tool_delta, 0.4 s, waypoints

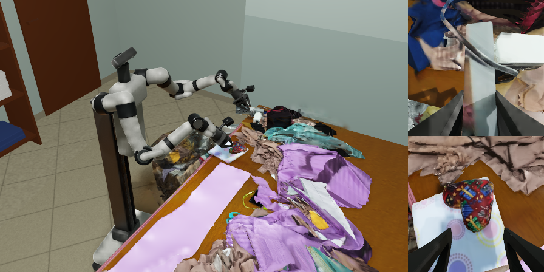R 121 1113 1571, 62 70 36, 49 1 -87, 55. L 258 1109 1908, 65 73 -21, -29 -1 -96, 30. Camera 1207, 0 56 83, 100 0 0

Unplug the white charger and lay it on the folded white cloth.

R485520477500500499509 L505531495494501507470
